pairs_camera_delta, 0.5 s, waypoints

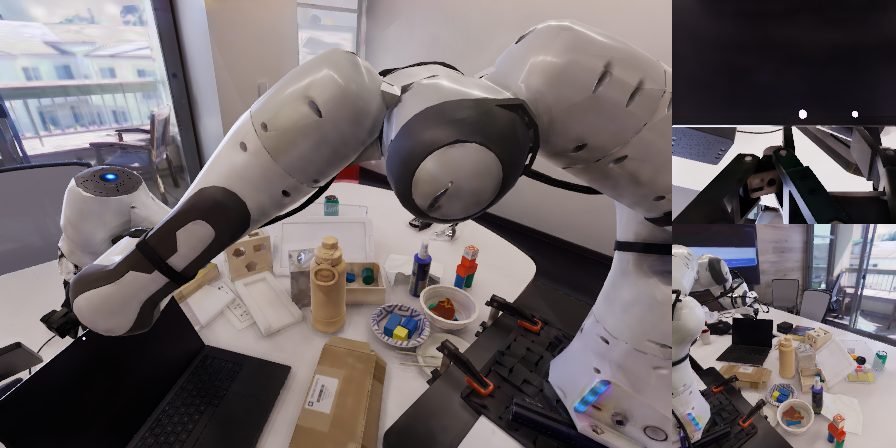R -454 179 591, -49 69 54, -27 46 -84, 46. Camera 667, 1 -88 -48

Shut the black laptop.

position x=+88 y=+10 z=-27 rotation rx=-2.8 ry=+3.5 rz=-7.0 grip=-1
